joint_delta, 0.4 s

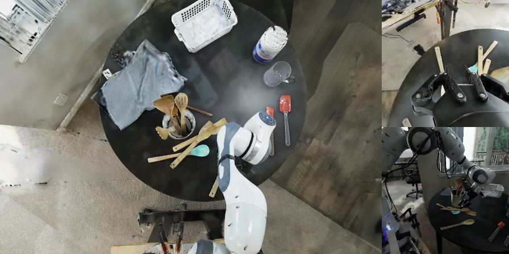R joints -31 45 7 -88 4 97 14, 495 -196 174, -47 38 -79, 63 78 -1, 43. Camera 578 -54 1390, 7 -1 -100, -5 -100 0

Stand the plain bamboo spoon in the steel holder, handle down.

R504574496525442557425511
